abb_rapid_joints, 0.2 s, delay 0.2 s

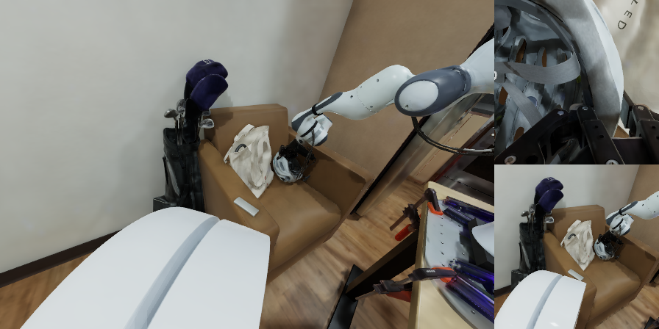R joints -13 86 -3 -58 61 156 -31, 746 -181 -75, 45 22 -87, 49 75 44, 30. Camera 333 600 472, 53 -61 -59, -70 -71 10
MoveAbsJ [-13.4,85.7,-3.0,-58.3,61.0,155.7,-30.9], vmax, fine, tool0;
g_MoveTo 29.7;

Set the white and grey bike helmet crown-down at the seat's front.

MoveAbsJ [-7.3,69.7,-5.3,-80.6,61.1,161.5,-23.0], vmax, fine, tool0;
g_MoveTo 0.4;
